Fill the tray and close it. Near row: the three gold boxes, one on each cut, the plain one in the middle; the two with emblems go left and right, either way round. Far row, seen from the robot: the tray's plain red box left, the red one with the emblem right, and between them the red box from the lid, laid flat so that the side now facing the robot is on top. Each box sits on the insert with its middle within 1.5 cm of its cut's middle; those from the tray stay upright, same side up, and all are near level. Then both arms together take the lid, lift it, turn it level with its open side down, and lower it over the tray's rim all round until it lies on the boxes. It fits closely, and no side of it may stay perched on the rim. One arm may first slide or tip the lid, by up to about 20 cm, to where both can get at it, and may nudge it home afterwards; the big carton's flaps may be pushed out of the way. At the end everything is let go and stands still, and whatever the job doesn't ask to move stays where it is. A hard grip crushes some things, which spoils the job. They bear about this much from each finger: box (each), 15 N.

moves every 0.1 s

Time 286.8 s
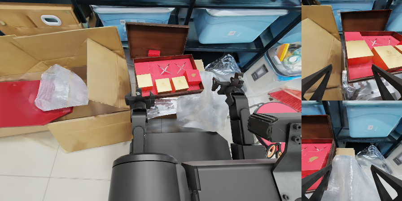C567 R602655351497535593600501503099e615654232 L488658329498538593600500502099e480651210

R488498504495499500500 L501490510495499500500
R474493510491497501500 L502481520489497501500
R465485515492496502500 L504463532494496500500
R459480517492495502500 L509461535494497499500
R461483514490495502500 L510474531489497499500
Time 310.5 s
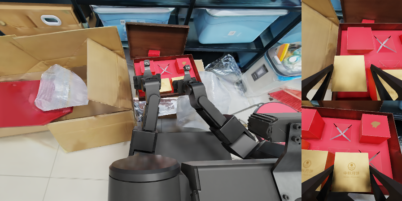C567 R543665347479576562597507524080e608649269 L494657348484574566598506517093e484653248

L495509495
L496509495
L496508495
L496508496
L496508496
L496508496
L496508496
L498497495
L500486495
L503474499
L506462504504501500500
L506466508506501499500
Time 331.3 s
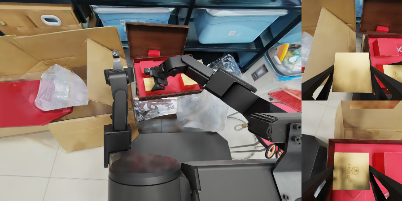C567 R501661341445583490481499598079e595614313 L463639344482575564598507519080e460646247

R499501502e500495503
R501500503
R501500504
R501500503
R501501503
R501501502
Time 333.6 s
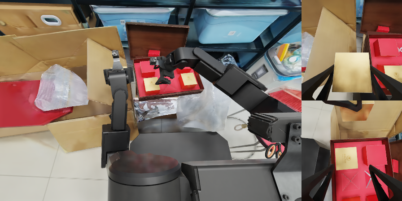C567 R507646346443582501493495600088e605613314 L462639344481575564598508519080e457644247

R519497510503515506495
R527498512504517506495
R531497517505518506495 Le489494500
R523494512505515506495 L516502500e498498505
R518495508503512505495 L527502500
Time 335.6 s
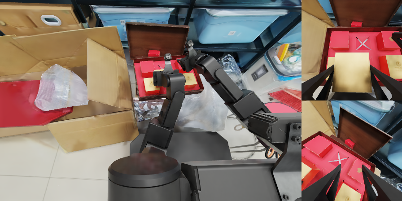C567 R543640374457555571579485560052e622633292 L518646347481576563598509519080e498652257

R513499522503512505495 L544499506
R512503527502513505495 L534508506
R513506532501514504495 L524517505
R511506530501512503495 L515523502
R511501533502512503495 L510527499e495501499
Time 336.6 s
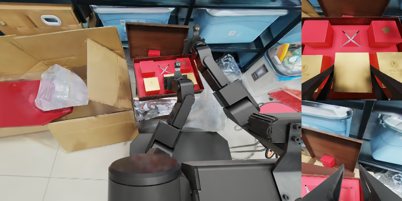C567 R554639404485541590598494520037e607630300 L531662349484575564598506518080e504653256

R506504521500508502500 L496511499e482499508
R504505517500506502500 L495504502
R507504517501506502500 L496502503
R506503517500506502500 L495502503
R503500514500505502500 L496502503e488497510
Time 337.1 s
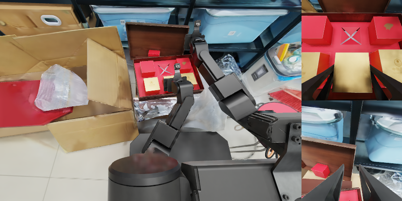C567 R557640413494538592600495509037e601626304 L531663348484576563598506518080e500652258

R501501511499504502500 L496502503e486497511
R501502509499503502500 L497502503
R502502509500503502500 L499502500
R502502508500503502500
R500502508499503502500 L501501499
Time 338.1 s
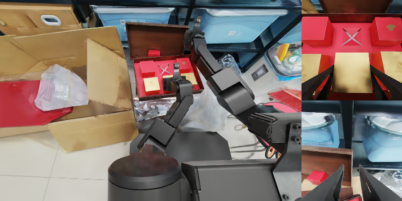C567 R559640419500538592600500501037e597621309 L530663349482575563598507519080e495651262

hold
hold
R500507507501500499500 L500501499500500500514
R501513515 L500501499500500500514
R500514515 L501484498501501500509
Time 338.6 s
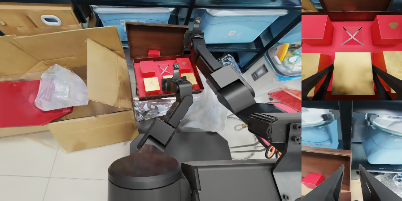C567 R559642422500536593600497501037e596618311 L530665348482577561598508519092e495651262

R497509511 L504466497
R498505508 L504457501505501500500
R500506510 L500456513508505504493
R499506512 L496460519509509510493
R498503512 L488467523510510515488
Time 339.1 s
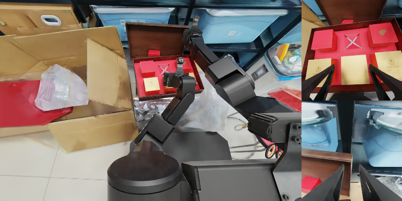C567 R559644428500536593600497501037e592610316 L529653350480573565598518510084e491649268

R498501511 L487473524510510515492e484492515
R499503506 L488478524509510515487e486493511
R500505501 L489481523507509514492
R499504499499500502481 L483477526509509515488
R497502499500500502481 L483479526509509516492
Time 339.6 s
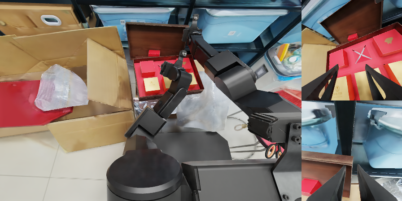C567 R559644430500537593600497501022e589603319 L523645361475559577590544496064e481644274

R498501499500500502472 L488483523507510516487e483490511
R498502499499500501483 L490483523507511516492e485490510
R499499500500500501495e501496502 L488481523507509514488
L482479525508508515492
R499499495503499496500 L484480527508509516489
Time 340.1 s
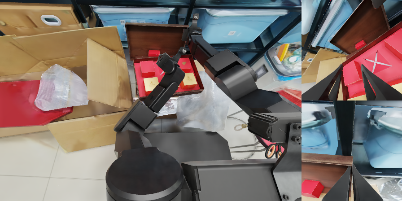C567 R558643430500536593600498500004e589603319 L517639371476545586572568485044e471638280

R499500490505502499500 L488485526508511516493
R496500487506502501497 L486487531508510517493
R495499487506502500497 L483490534507509517500
R495499488505502500497 L484493537506509516500
R494500488505501500497 L484494537506508515500
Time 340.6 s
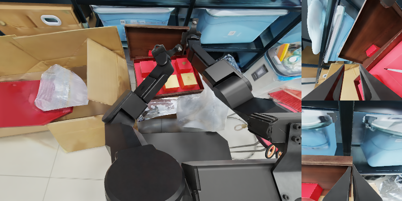C567 R558643425506528596600497494003e590613314 L510637386483530594547586481037e462628287

R496500491504501500497 L487496527504505511500
R496501494 L487497527504505511500
R497502497 L490497532506509512500
R497502498 L488497529504506511500
R497502498 L483497529504504512500
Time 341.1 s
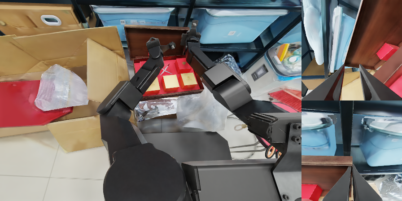C567 R558642423507525596600497493003e590615313 L504637400489522597528594482037e459621293

R497502498e505496503 L489496529505507512500
R497502499e505496503 L489497528504505510500
R497501500 L492495517503502506500
L496496514502503505500
L502496513503505505500
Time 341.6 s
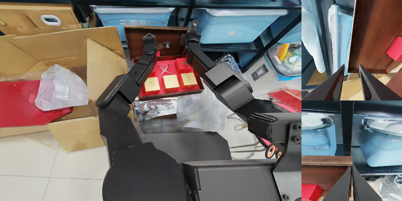C567 R558642423507525597600497494003e592614313 L498639409495518598514598483037e459615298

L498493516503503506500e506494508
L501492514503503504500
L504493511502503502500
L508491510503503502500
L511489510503503501500
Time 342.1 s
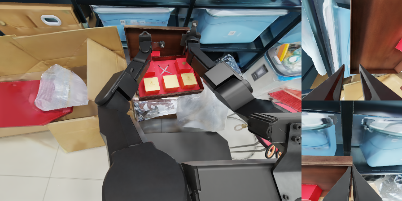C567 R558642423507525597600497493003e592614313 L492640413496516599506599485037e459613299

Re504496503 L512491510503503501500
Re504496503 L515492509503504502500
L517493506502504501500
L517492504501503500500
L518492503501503499500
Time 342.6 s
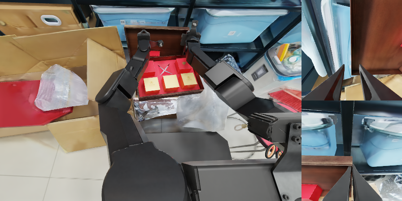C567 R558642423507525597600497494003e592613314 L491639415496514599503599486037e460612301

L519491502502503499500
L518491502502503499500
L519492502502503499500
L516493502
L510495501
L503498500
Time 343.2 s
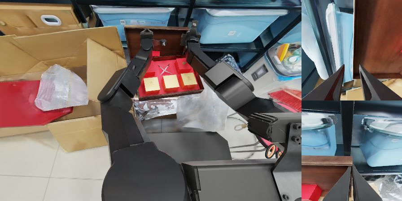C567 R558642423507525597600497493003e592613314 L496638416499513599504599487037e462612302

hold
hold
L499504511500498500500
L499508520500497500500
L500511522499496500500
L498509517499497500500
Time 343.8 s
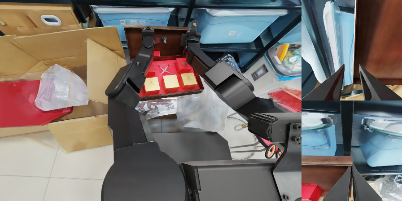C567 R558642423507525597600497493003e592613314 L498639423498511599504599489037e469610307

L492508515498497500500
L490506510498497501500
L494504508
L498503508
L499503509
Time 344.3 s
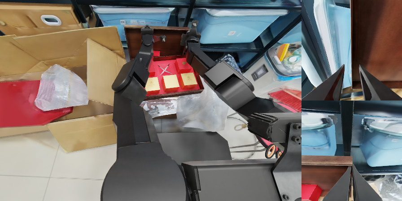C567 R558642423507525597600497493003e592613314 L496641427497513599503599487037e475606311

L498502507
L497502506
L495504506
L496504507
L498502505
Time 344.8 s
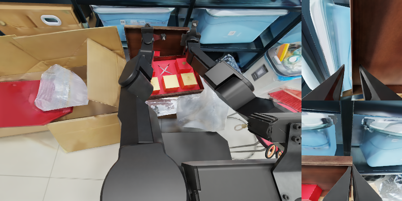C567 R558642423507525597600497494003e592613314 L496641430497512599502599488036e481603314

L497502502
L495502500500498498481
L495503500500499498481
L499503500499499499491
hold
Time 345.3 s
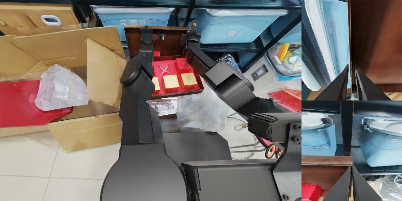C567 R558642423507525597600497494003e592613314 L495642430495513599503599487017e483602315

L504498500
L502497501
L500498500501501500483
L499499500501500500483
L499500500500500500494
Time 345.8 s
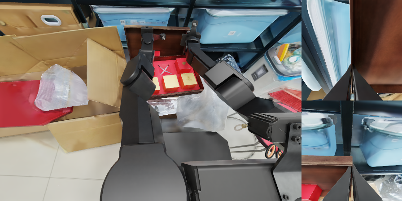C567 R558642423507525597600497493003e592613314 L495641431495512599503599488003e483602315

hold
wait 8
R501492503498498500497 L499493501498499500497
R501485507496497501497 L499485503496498500497
R501475508498497501497 L504475502499499501497
R504467509501497501497 L505465502501498501497
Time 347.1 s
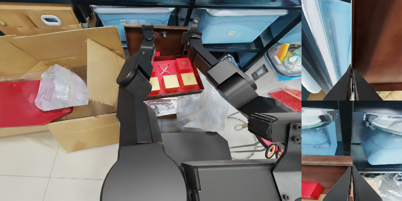C567 R559641424504533594600498497003e595611315 L495639431491521597502598479003e479602314

R506458508504497501497 L510455500504499501497
R510453506506497501497 L514448499506500500497
R512450505506498502497 L517444499507500501497
R514449504506498502497 L519443500506501501497
R517447504506499503497 L522440501505502502497
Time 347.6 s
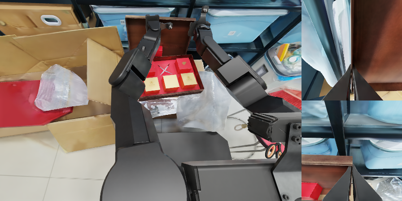C567 R564628425499533594600501500003e604610316 L501623429487520597499598480003e473599314

R517445504506499503497 L522437502505502502497
R517445504505499503497 L522435502505502502497
R517445503504500503497 L523436501504502502497
R517445502503500503497 L523437501503502502497
R517445501502500503497 L524437501502502502497
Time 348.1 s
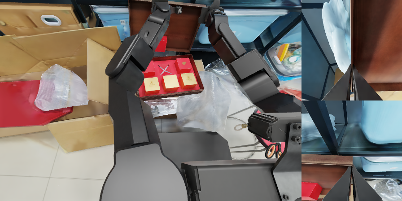C567 R571610425497534594600507501003e613605317 L508602429486521597494597478003e473590317

R512457500499496502497 L515452490500497501497
R507469499497492501497 L510466479498493500497
R505481499500494500497 L508482484499496498497
R501486499501495499497 L504488486500497497497
R496492498498494499497 L499495483498495497497
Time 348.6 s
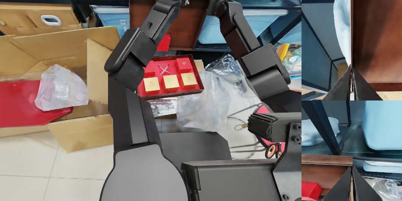C567 R573603424486541590599510511003e619601318 L509593422474527593494595471003e473587318

R496492498498494499497 L500496482498495497497
R495490499500495499497 L500494486499497498497
R496492500501496499497 L500496490500498497497
R496494500501497499497 L501499493
R496497500501497499497 L502502494500500497497
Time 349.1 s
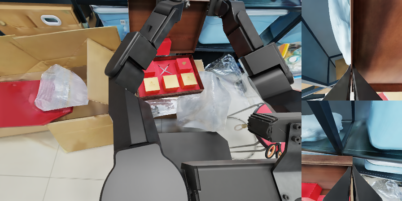C567 R571604423480544587598510517003e620600318 L508594417468531590497594467003e472590317

R497499500500498500497 L501502494500499498497
R498500500500498500497 L500502493
R497500501500498499497 L500503493500499498497
R498499501 L500503495
R500497501 L501501498
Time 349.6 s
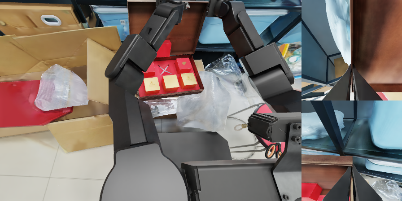C567 R571605423478546586598510520003e621600318 L508595415466532589498594466003e472592316

R499495501 L502499498
R500496501 L502499498
R500496501 L502499498
R500496501 L502499498
R500496501 L502499499
R501497501 L502498499
L503498500
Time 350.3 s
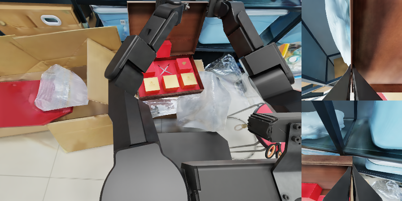C567 R570605423478546586598510520003e621600318 L508596415467532589498594466003e471592316

R500498501 L503498500
R500498501
R500498501
R500498500
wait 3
R499504501 L499505501
R498509502 L497511501499499499497
R497512501 L497515501
R496515500 L496516501
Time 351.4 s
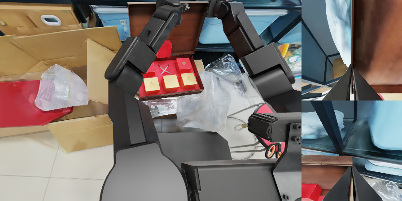C567 R571605424478545587598509520003e621600318 L508597415468532589501594467003e471593315

R496511499 L496512501
R495509499 L496510501
R495508499 L496508501499499502515
R496507499 L496507501499499502515
R495506498 L495508500499498502513
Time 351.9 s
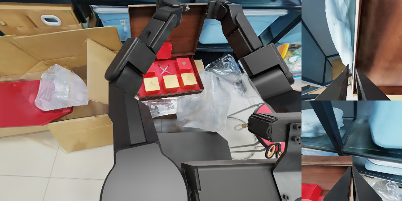C567 R571608424478545587598508520003e621600318 L509598415469532590501594467016e471594315

R495503499 L495508500498498502500
R496501499 L495508500498499502500
R497501499 L497507500
L497505500
L498504501499499501518
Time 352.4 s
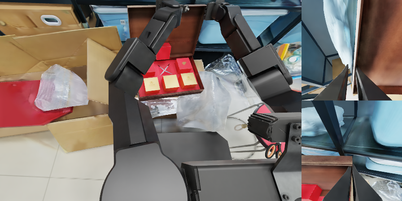C567 R570609424478546586598509520003e620601318 L508599415468532589501594466021e471594315

L498503501500499501518
L498502500500499500511
hold
L501502499
hold
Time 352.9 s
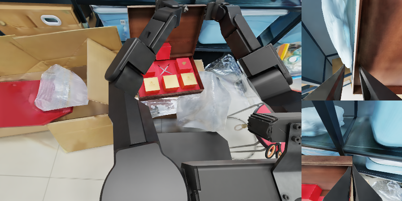C567 R570609424478546586598509520003e620601318 L507599415467532589501594466034e471595315

hold
L505497486
L509493472501500498500
L516490470502503496500
L506497474505500490510
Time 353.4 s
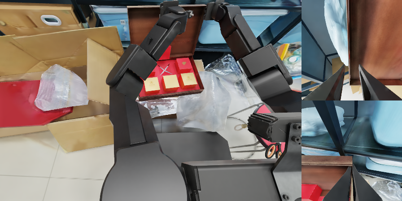C567 R570609424478546586598509520003e620601318 L513599406468532589503594467036e471601312

L499507476507497484510
L498522477505497482513
L498525480505497482508
L497518483507497481512
L498516482507497481509
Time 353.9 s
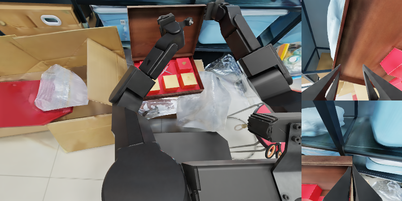C567 R569609424478546586598509520003e620601318 L514610396473532591535591479055e470617302

L499519481507496482513
L501519482507497482509
L504520482506498481512
L507518482506497481508e516533471
L508518482507497481512e519532470
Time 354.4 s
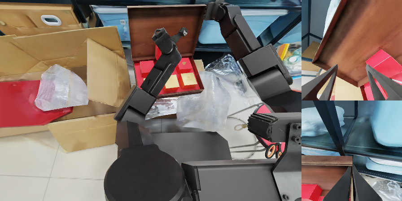C567 R569609424478546586598509520003e620601318 L513621388476527593562578493072e473632288

L508520481506497479509
L505521481506497481513
L503520482506497481509
L505520483506497481512
L505520483506497480509
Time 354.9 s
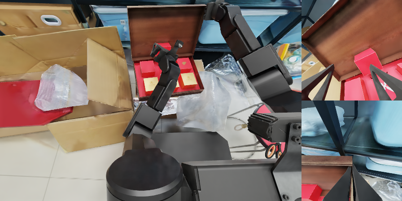C567 R569609424478546586598509520003e620601318 L515632379480521596584555506091e481644274

L506521488505497480510
L506523493504496480506
L507521503504496482500
L508521509503497484500
L505518510501497488500
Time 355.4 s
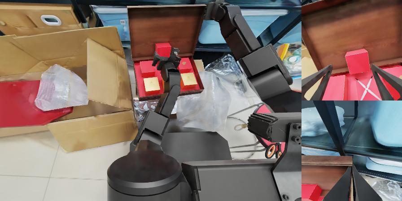C567 R569609424478546586598509520003e620601318 L519640379482516597596526514097e491649267

L503514509501497491500e509498506
L503510508501498492500e504497508
L505506509501500495500
L506499510502500495500
L506497511503499495500
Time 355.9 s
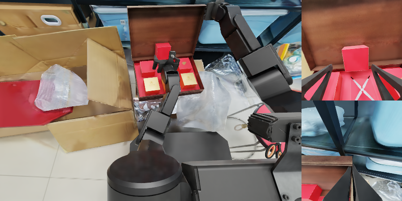C567 R569609424478546586598509520003e620601318 L519646380482516597597515516097e493649268

L507497511503499494500
L504499511502498494500e503494514
L501496509501498496500e497494515
L504492508
L499492506
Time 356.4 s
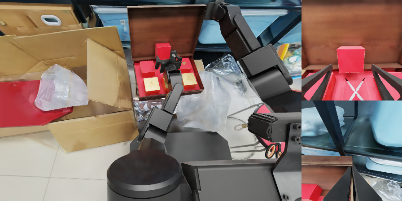C567 R569609424478546586598509520003e620601318 L522647382481516597598508518097e495648270

L495494506
L495494506
L495494506
L496495504
L499498502
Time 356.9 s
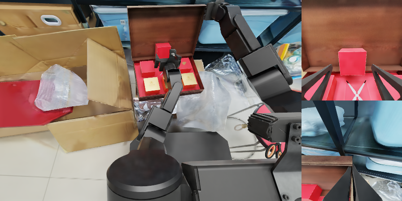C567 R569609424478546586598509520003e620601318 L521646383481515597598508518098e495647272

hold
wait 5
L499502509
L498503515
L496504517500499500500
L498504514
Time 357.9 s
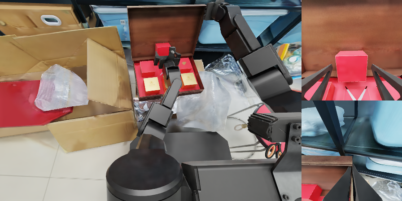C567 R569609424478546586598509520003e620601318 L520647388481514597598509518098e494645276

L498506510499498498500e500493512
L500504506e498495510
L504498506
L500501506
L498503507
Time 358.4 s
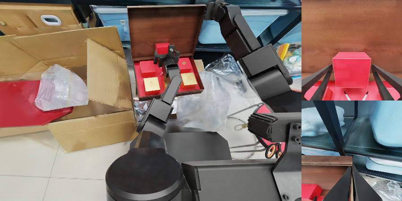C567 R569609424478546586598509520003e620601318 L520648392480515597598507519098e494643280

L498502507
L498501507
L499500504e496496507
Le496497504
L500499500501501502495
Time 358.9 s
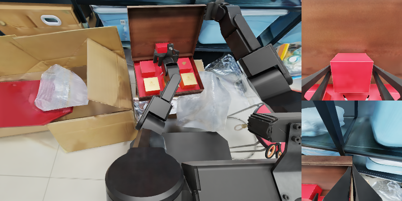C567 R569609424478546586598509520003e620601318 L519648394480515597598507519097e493641282

L500500500501500501495
L500500500500500501495
L501501499500500500495
L501499500500500500495
L501500500500500500495
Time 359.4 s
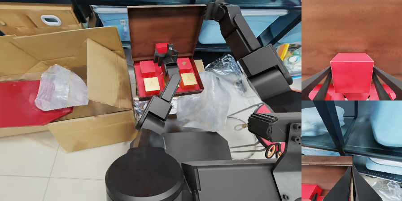C567 R569609424478546586598509520003e620601318 L519648394480515597598507519088e493641282

L501500500500500500495
L501500499500500500495
L501500500500500500495
L501500500500500500495
L501500500500500500495
